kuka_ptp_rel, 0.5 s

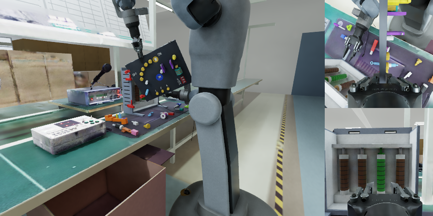R joints -44 41 -49 108 25 26 66, 454 -144 126, 100 9 0, 9 -100 0, 40. L joints 91 47 -69 -114 -41 -15 59, 368 99 335, -1 -33 -95, -52 81 -28, 14. Camera -273 801 309, 57 -79 -24, -81 -59 0

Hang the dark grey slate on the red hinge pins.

R: GRIP(40.8)
L: PTP_REL {A1 -0.86, A2 9.40, A3 -4.51, A4 -4.08, A5 10.10, A6 0.50, A7 -2.47}
L: GRIP(0.0)
